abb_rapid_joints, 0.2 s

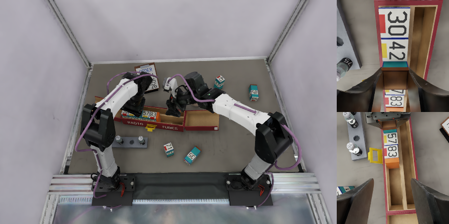R joints 39 96 75 -17 -32 -20, 303 44 190, 17 84 -52, 97 -23 -7, 61. L joints -22 108 90 -77 -21 -104, 327 203 108, 6 37 -93, 99 -16 -1, 35. Camera -157 10 965, 49 4 -87, 0 -100 -5
T_ROB_R: MoveAbsJ [39.4,95.7,75.0,-17.3,-32.3,-19.9], vmax, fine, tool0;
T_ROB_R: g_MoveTo 61.5;
T_ROB_L: MoveAbsJ [-22.0,107.9,89.7,-76.9,-21.2,-104.3], vmax, fine, tool0;
T_ROB_L: g_MoveTo 35.2;

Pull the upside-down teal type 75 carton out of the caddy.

T_ROB_R: g_MoveTo 61.9;
T_ROB_L: MoveAbsJ [-22.7,107.6,91.1,-78.5,-21.1,-105.1], vmax, fine, tool0;
T_ROB_L: g_MoveTo 23.6;
